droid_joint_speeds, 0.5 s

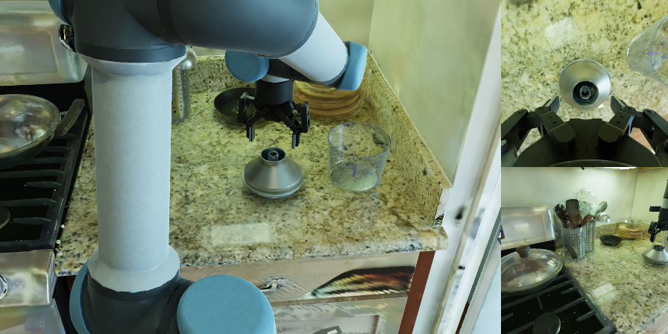R joints -205 -78 112 -124 -90 -5, 523 -101 122, 0 0 -100, -34 -94 0, 85. Camera -421 -6 763, 80 -4 -60, -5 -100 0

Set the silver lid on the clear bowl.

[0.00, 0.06, 0.05, -0.12, 0.00, 0.00, 0.00]
